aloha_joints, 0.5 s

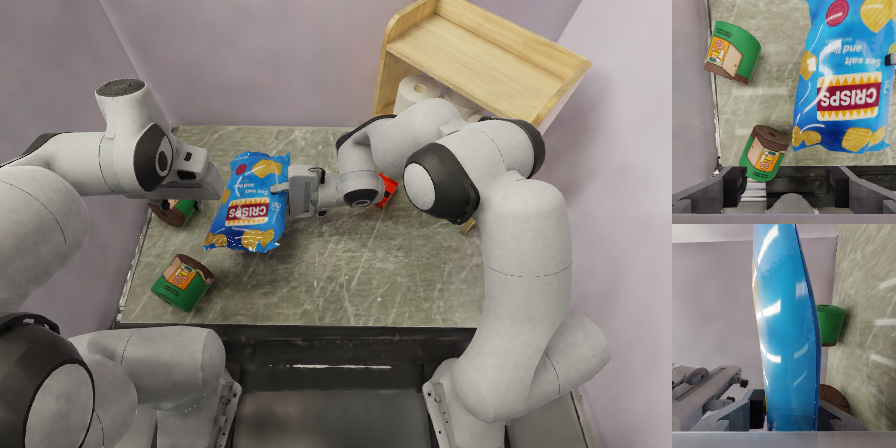R joints 21 40 8 -114 108 99 -24, 454 153 167, -13 99 8, 2 8 -100, 22. L joints 4 -31 0 -156 0 120 50, 334 329 293, -10 -1 -100, -2 -100 1, 59. Camera -102 18 952, 51 -3 -86, -1 -100 3
[0.067, -0.544, 0.008, -2.731, 0.000, 2.089, 0.877, 0.75, 0.373, 0.704, 0.134, -1.988, 1.880, 1.727, -0.414, 0.28]

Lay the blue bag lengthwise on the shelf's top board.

[0.087, -0.612, 0.021, -2.722, 0.030, 2.023, 0.893, 0.77, 0.359, 0.603, 0.143, -2.090, 1.946, 1.775, -0.396, 0.25]
